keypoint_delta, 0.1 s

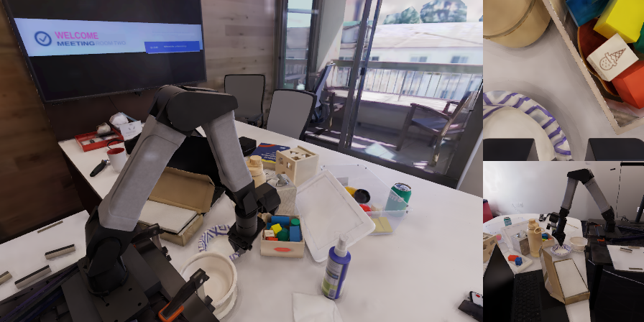R -20 560 510, 1 93 37, 80 21 -56, 9. Camera 592, -1 44 90, 100 2 0

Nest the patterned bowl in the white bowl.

R500492504505501497497499501
